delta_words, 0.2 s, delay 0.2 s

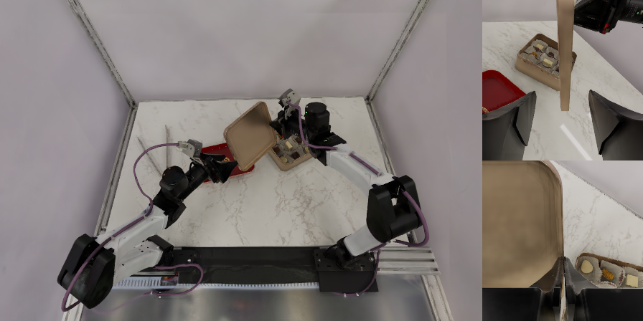R 87 730 581, -69 26 68, 70 0 71, 2. L -70 737 439, 68 -3 73, 65 -42 -63, 60. Camera 974, -3 86 51, 100 3 0

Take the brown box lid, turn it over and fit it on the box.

R close 2 L right 22 up 12 away 25 tipnear 1 cw 1 tipleft 1 close 1
